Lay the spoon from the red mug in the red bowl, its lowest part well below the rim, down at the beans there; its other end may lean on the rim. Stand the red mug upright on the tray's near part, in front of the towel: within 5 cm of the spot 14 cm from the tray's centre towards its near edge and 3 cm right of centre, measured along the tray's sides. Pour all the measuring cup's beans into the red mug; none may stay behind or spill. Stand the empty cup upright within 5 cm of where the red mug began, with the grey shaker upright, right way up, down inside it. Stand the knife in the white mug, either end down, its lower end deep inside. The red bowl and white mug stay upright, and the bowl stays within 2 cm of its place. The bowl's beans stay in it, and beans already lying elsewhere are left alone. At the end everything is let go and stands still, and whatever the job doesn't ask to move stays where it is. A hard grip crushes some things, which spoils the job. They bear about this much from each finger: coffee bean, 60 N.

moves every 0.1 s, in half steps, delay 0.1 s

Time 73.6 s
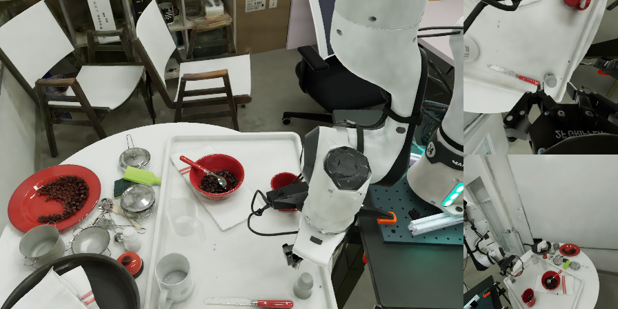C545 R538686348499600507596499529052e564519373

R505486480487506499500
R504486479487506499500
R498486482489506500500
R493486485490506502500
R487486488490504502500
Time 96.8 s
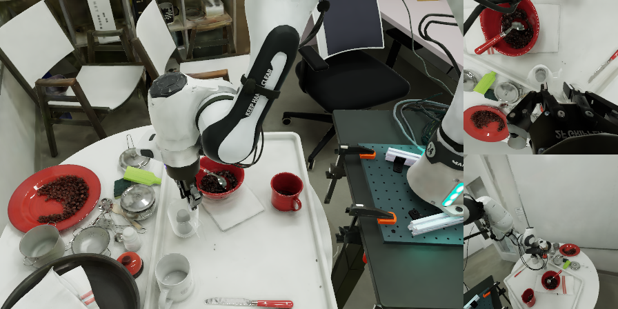C545 R471679383502600499549499413038e552533398

R561502447502526504500
R564502445503528506500
R551498455503524506500
R554496452503526506500
R554494449503528506500
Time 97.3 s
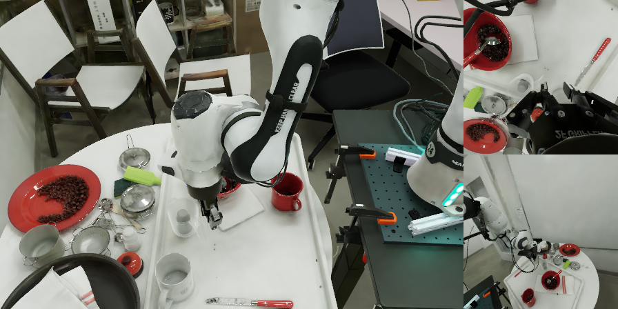C545 R483681372503600499538498408038e554529393

R561494445504528507500
R548494455503524508500
R551494452502524507500
R552494451502526507500
R558496445503530506500
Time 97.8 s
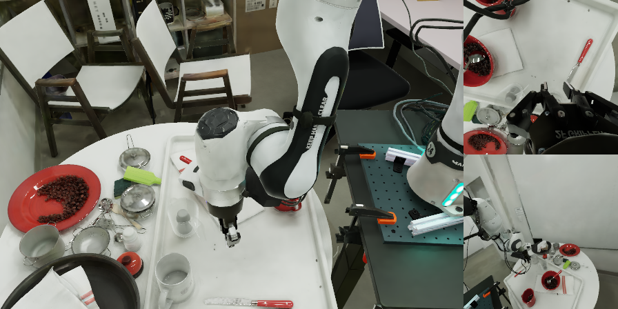C545 R494683361503600499526498404038e557526386

R545496455503524506500
R550496451502524507500
R551496449502526507500
R557496443502530507500
R547494453502524507500
